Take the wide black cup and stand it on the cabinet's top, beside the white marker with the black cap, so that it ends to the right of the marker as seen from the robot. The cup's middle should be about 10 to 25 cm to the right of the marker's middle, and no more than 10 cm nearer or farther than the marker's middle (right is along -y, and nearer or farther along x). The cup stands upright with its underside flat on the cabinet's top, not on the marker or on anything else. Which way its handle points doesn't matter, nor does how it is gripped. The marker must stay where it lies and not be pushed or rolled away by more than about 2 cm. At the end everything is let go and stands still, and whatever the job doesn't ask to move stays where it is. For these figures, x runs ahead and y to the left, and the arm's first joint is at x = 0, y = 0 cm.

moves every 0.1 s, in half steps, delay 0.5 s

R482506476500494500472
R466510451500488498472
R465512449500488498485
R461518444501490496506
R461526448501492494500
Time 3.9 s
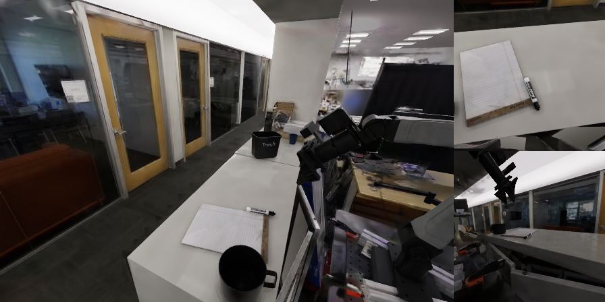C524 R565584379441570541554495584074

R456532441499492494500
R451540436499490492500
R450544440499492492500
R450542440499492492500
R450542440499492492500
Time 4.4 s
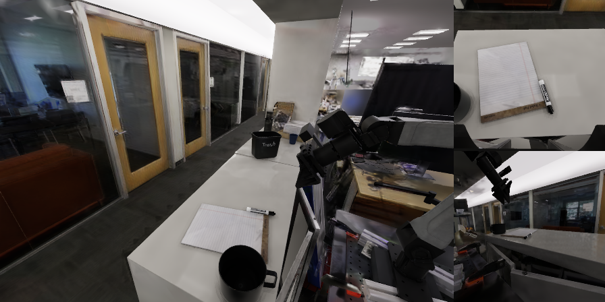C524 R558583369436568535543494590046

R448540440501490492500
R446536439501490494500
R444536439501490496500
R444536437501490496500
R446538439501490494500
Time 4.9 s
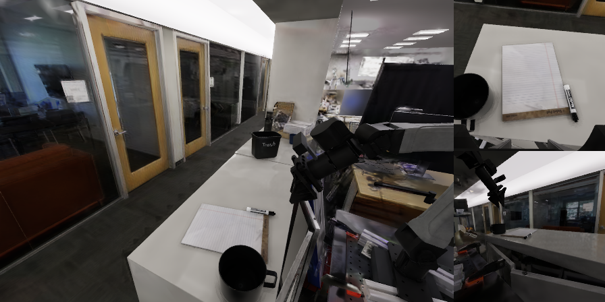C524 R549588354434570527531493595046

R444540437503490494500
R444544437503490494500
R446546437503490496500
R449550436501488494500
R449550436501488494500
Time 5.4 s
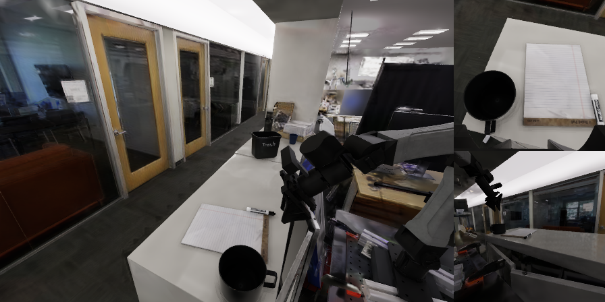C524 R540593342433571519520493598046

R448550438503488494500
R450554438503488496500
R457554443503488494500
R464552453503490494500
R470546462503492494500
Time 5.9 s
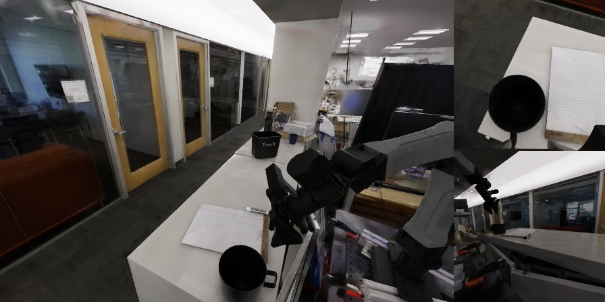C524 R529599328432573511508492599046

R478538474503494496500
R484536477503494496500
R486538479503494494500
R486538477503494494500
R488540477503492492500
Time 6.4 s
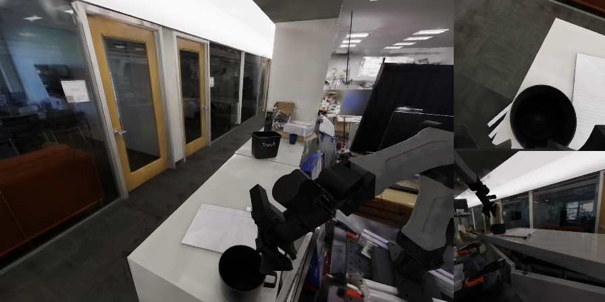C524 R521605317432573506499492600046

R490540478503492492500
R489540480503492492500
R492540478503492492500
R495538481503492492500
R497536485503494492500
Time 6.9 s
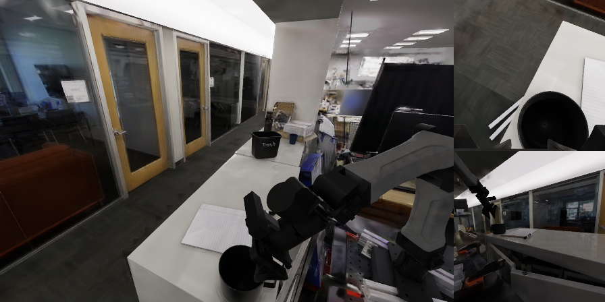C524 R518607314431573504497492600046

R498532487501494494500
R500532490501494494500
R500532490501496492500
R502534490503496492500
R503532492503496492500
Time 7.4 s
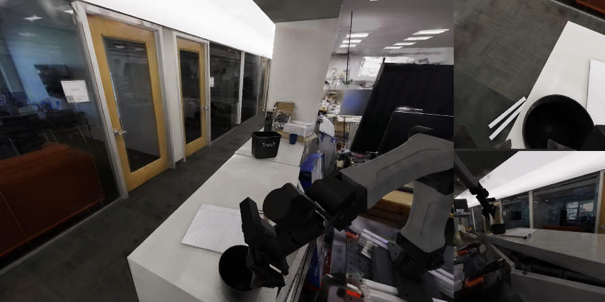C524 R517608312432573504496491600046

R505520495501496494500
R505508497
R504504501
R504504501
R504504501
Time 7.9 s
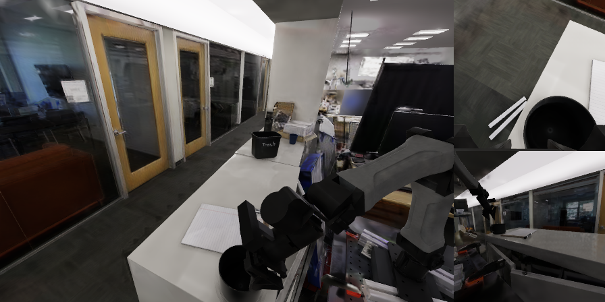C524 R516611311433574503495490599046

R504504501
R504502501
R504502503
R504504503
R504504503
R504502503
R504502503
R504502503
R504502503
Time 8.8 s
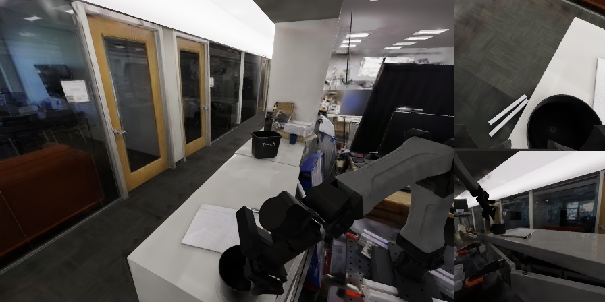C524 R516612311433574502493491599046

R504502503
R504502503
R504502503
R502502502
R502502500
R489518502
R475536502
R465562502
R455582500
R461556501
R465542502501500508500
R469534502500500510500
R471530501498500510500
R479534502499500506500
R485524505499500504490
R485512505499502506490
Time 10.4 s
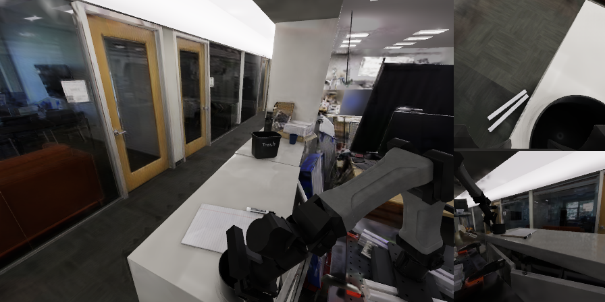C524 R514625310437578503492490599046

R483506505501502506490
R485504503501502506495
R487506504501500504488
R489506504
R491508504500500502489
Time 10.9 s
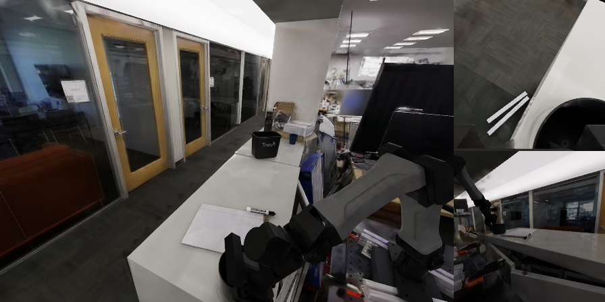C524 R512629310435576502492491599033

R493508503
R497504504500500500481
R498500502500500500488
R500498500500500500491
R500498500500500500491
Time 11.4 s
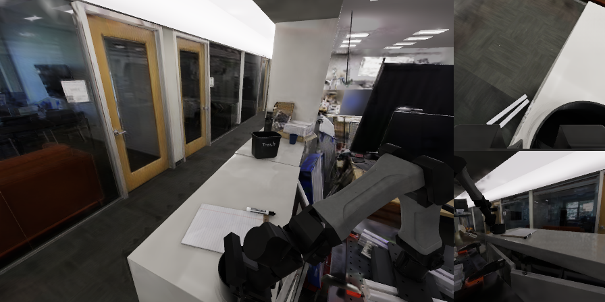C524 R511629310434575502492491599019

R500498500500500500491
R500476500
R500454500
R502428502
R501400506
R501384514
R502374523499500506491
R504390521499500508491
R504406513501500508491
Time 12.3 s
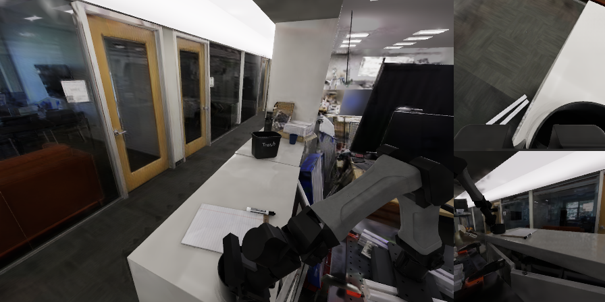C524 R511630311434575502492490599008

R502422502500498510491
R501432496501498508491
R499432494498498510491
R499430494498498510491
R495432495498498512491
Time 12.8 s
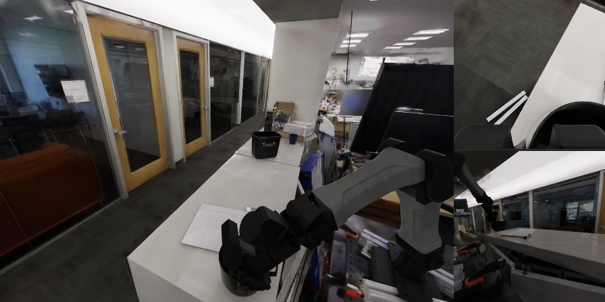C524 R511622314437577503493490599008

R491444496498500512491
R492470497499500508491
hold
R504518501
R504520501
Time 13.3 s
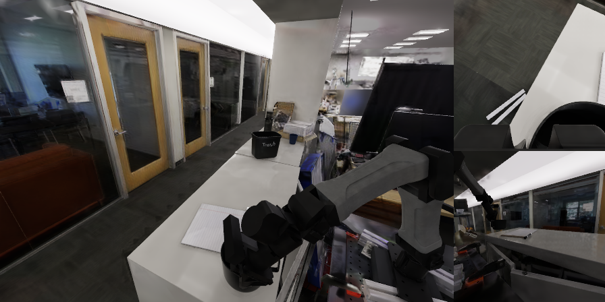C524 R512617315436577503493490599008

R504520501
R504520501
R504520501
R504520501
R504518501
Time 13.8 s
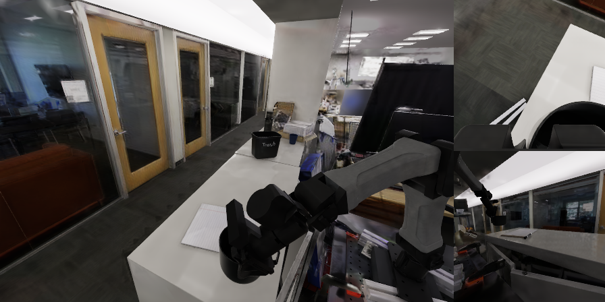C524 R510611314432573502493491599008

R504518501
R504518501
R504518501
R504516501
R504512501
R502506500
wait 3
R509492528500504500491
R520488557500508500491
R519484552500506500491
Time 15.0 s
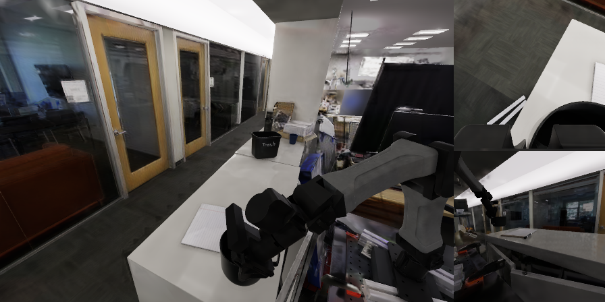C524 R511613314434575502493491599008

R520466571499508506491
R515440574500508512491
R520432579499508514491
R519428583499508516491
R521434585499508516491
R523442586499506514491
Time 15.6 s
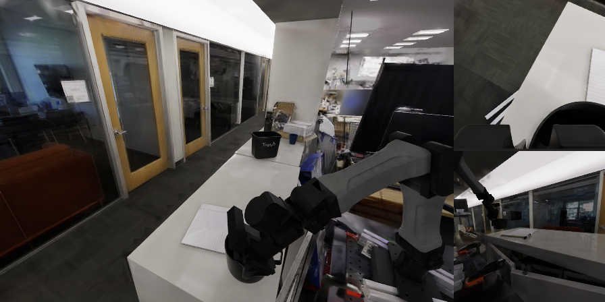C524 R515619322439579506497490599008

R513448561499502514491
R512450559501502514491
R515448564501502514491
R519446575501504516491
R511444565501504516491
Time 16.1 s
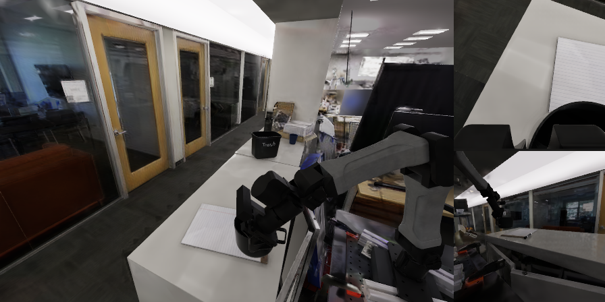C524 R521615339440579512507490599008

R512446569503504517491
R512448567503504517491
R517452574503504515491
R511450563503502517491
R512450569505504517491
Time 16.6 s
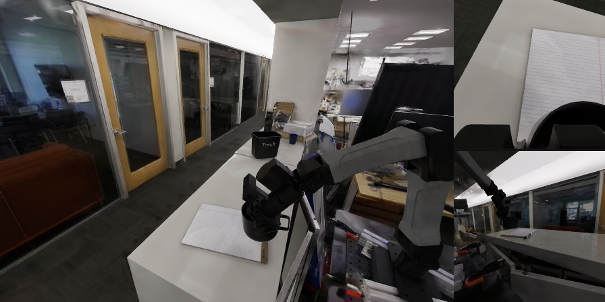C524 R527615353441579515513491599008

R514450570505504515491
R514450578505504517491
R510450567505502515491
R510452569505502515491
R510452569507502516491
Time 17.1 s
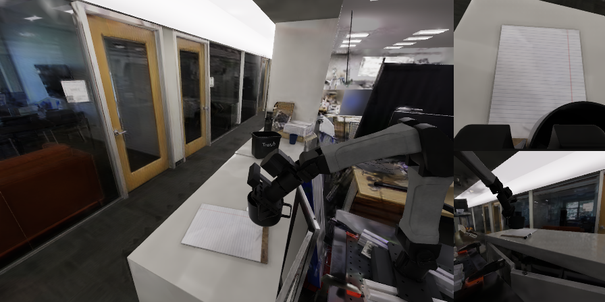C524 R532615367442580519520491598008

R512454577507504516491
R508454567507502516491
R507456572508504514491
R504458576508502514491
R505460586508504514491
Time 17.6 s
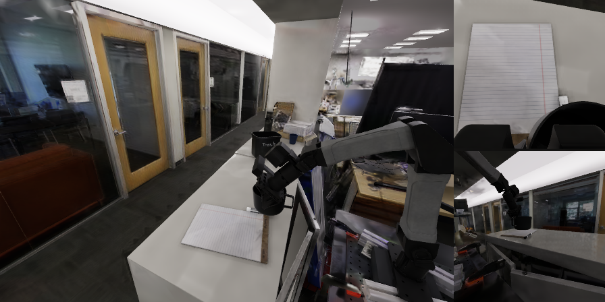C524 R537615380443579522526492596008

R498462577508502514491
R500470579508504512491
R502476580506502511491
R504478590506504511491
R500474579508502512491
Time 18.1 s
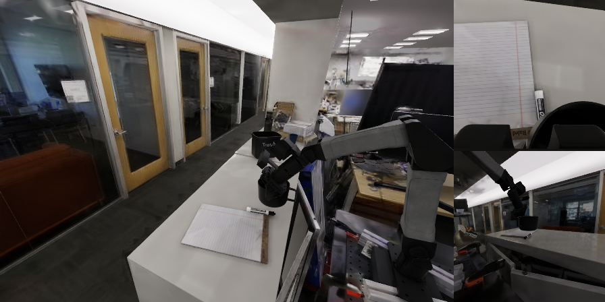C524 R543614393444579526532492594008

R501480582510504510491
R497486581510504510491
R496492589510504512491
R493510582512502512491
R492524578514502515491
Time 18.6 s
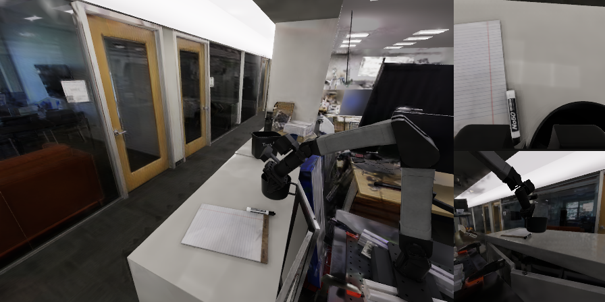C524 R549617407446579529539493592008

R481526558516498515491
R477526538514496515491
R477524524512494512491
R480522521510494510491
R482516521510496510491
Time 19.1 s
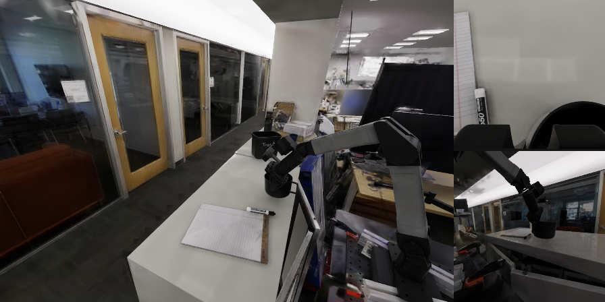C524 R554624418449580531544494589008

R487522514507496507491
R492522509503498505491
R495526503
R498528502
R500530500
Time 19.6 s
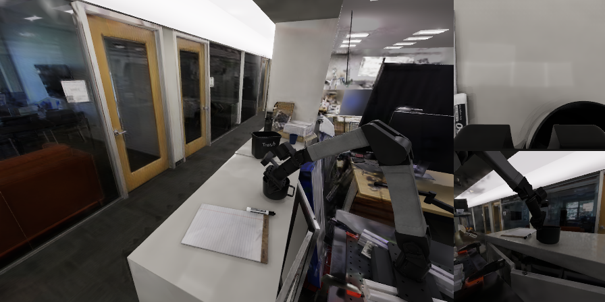C524 R552630422445576534544491590008

R500528498498498500521
R503526496496498499521
R503514496496498499530
R501492496498498500510
R500468498500498502540
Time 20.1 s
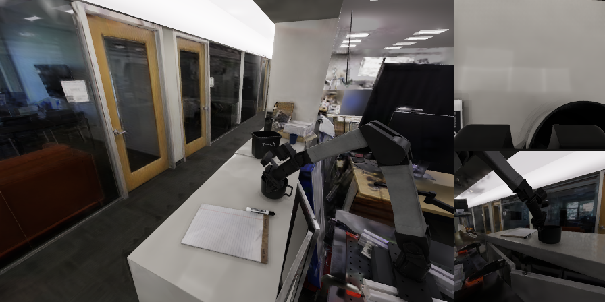C524 R550630424443574536544490589008

R502452498500498502533
R509426496500498502521
R515398495
R528366493505498507500
R536346492508498510500
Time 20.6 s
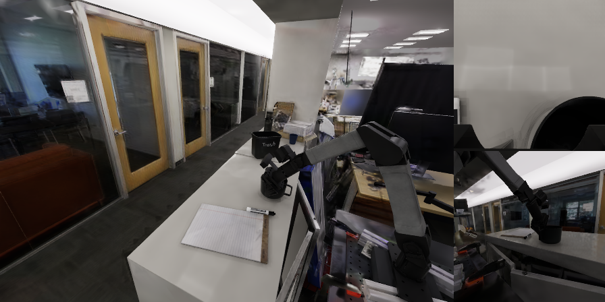C524 R551632423444575535544491590046

R549348487508498510500
R559362478505498507500
R560388472501496504500
R557410468
R537436474
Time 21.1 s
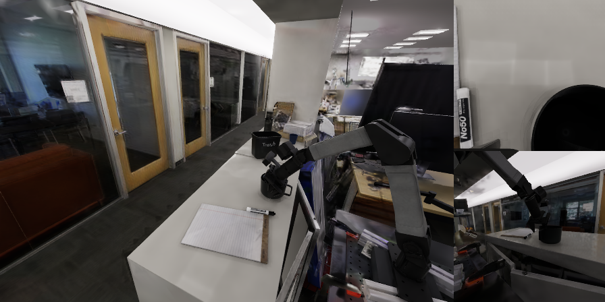C524 R556624420446577533544492590074

R522456480
R509466485
R506468491
R503466494503496505500
R503464496503498505500
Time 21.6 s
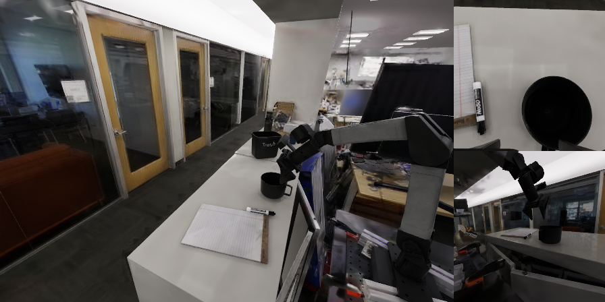C524 R566607418445575535545491589074

R502464498505498505500
R500468502505500505500
R497478504505500505500
R497490504
R498500502
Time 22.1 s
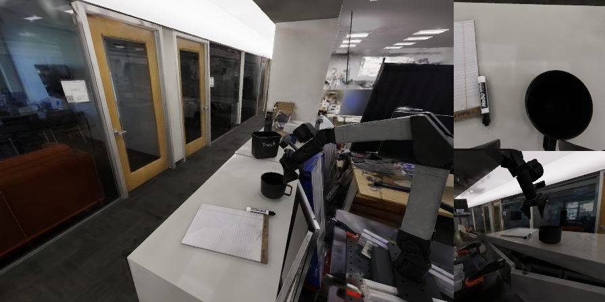C524 R567607416445577533543492590074

R497502504
R497502504
R499502504
R497502504
R499502504
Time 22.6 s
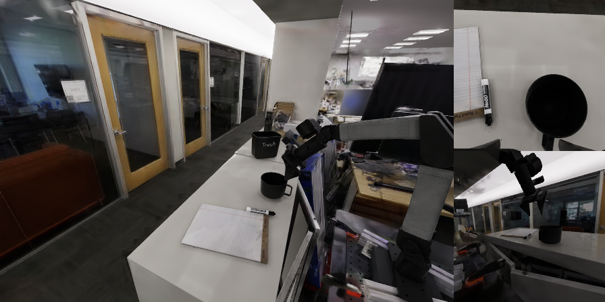C524 R567602415443575534543491590074

R500502502
R498502502
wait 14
R502504500
R502504500
hold
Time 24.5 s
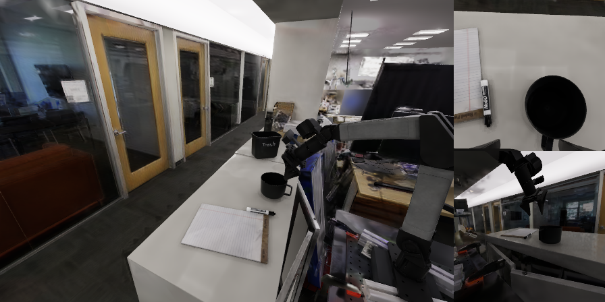C524 R567602416443574535543491590074

done
